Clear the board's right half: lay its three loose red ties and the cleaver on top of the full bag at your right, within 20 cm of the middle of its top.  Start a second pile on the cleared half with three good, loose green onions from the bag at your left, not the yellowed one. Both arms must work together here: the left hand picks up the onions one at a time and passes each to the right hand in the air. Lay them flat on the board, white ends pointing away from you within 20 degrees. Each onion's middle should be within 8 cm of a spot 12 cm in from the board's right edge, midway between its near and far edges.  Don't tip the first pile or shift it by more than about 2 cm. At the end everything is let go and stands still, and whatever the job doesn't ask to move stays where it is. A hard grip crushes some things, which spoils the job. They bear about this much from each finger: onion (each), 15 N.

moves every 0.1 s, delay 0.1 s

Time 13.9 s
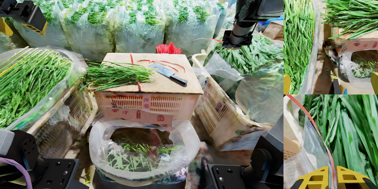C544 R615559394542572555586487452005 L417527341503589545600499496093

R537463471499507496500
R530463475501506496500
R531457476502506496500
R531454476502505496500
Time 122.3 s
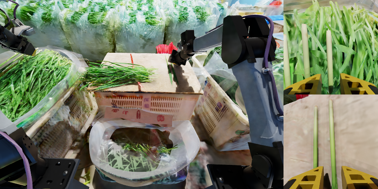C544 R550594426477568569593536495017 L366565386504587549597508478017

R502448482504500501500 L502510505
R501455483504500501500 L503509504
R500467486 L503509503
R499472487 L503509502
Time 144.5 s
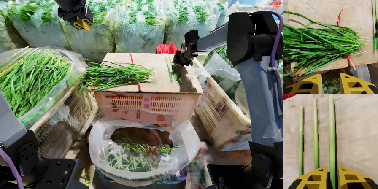C544 R556596425480569569593535492008 L450532378533584542594466494017

R502498510505497502500
R502498509505497502500
R502498509504497502500
R503498509504497502500
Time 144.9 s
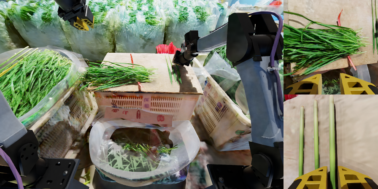C544 R556595425480568570593535493008 L450532378533584542594466494017

R502498508504497502500
R502498506503498501500
R501498504
R500498503
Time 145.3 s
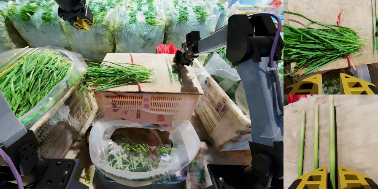C544 R556595427477566572593537496008 L450532378533584542594466494017

R500498501
R500499500
hold
hold
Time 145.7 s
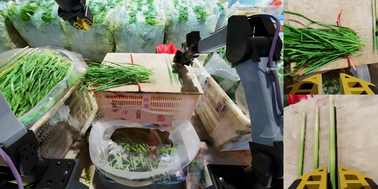C544 R556595427477566572593537496008 L450532378533584542594466494017

R500499499500500500510
R500499499500500500510
R500499499500500500506
R502501499
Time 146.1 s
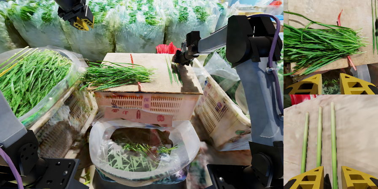C544 R555595428475565572592538498017 L450532378533584542594466494017

R502501499
R502501499
R502501499
R502501499
R504490498
R507480498
R507467492
R507454486
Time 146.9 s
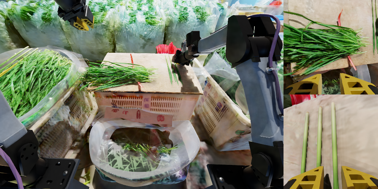C544 R556595427475565572593538498017 L450533378533584542594466494017

R505438475
R501424467
R498433475
R495436475503500500500
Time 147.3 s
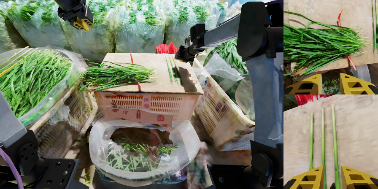C544 R558581420476566571593538496017 L450533378533584542594466494017

R493445470
R492454466
R493453468
R492460478
